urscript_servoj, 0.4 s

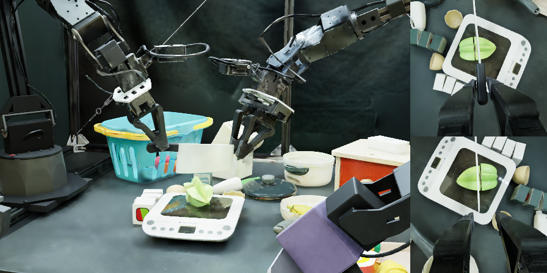R joints -10 16 7 35 44 -61, 2 46 126, -31 50 -81, 85 52 0, 26. L joints -33 -15 38 34 57 -80, -79 163 151, 28 -45 -85, -86 -51 0, 11. Camera -879 -115 334, 95 24 -20, 24 -97 0
servoj([-0.1787, 0.2722, 0.1142, 0.6029, 0.7626, -1.0672]) # right
rq_move(159) # right
servoj([-0.5760, -0.2618, 0.6599, 0.5936, 0.9929, -1.3989]) # left
rq_move(213) # left

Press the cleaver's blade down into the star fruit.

servoj([-0.1629, 0.2918, 0.0838, 0.5699, 0.7639, -1.0316]) # right
rq_move(161) # right
servoj([-0.5677, -0.2572, 0.6697, 0.5950, 0.9890, -1.4066]) # left
rq_move(255) # left
